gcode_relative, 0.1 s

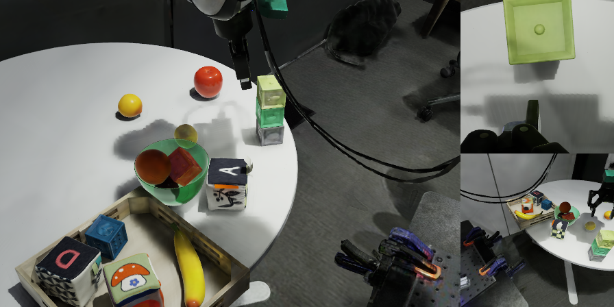R 602 -292 201, -15 -15 -98, -55 83 -4, 67. Camera 149 545 830, 38 -64 -66, -86 -51 0

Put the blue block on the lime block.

G91 G1 X3.7 Y13.9 Z-2.6 A0.2 B-0.3 C-0.9 S68.1
